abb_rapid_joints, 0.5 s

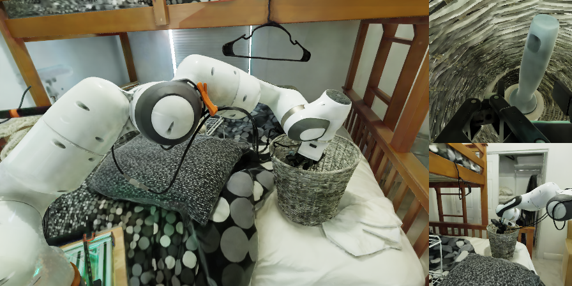R joints 13 51 -14 -67 34 119 89, 776 127 118, 6 34 -94, 98 -19 0, 60. Camera 247 -357 623, 32 81 -49, 92 -40 -5
MoveAbsJ [12.9,50.7,-13.5,-67.3,34.0,119.4,88.7], vmax, fine, tool0;
g_MoveTo 60.1;

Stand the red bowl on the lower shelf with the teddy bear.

MoveAbsJ [13.1,49.2,-13.9,-67.0,33.4,117.8,89.3], vmax, fine, tool0;
g_MoveTo 60.3;
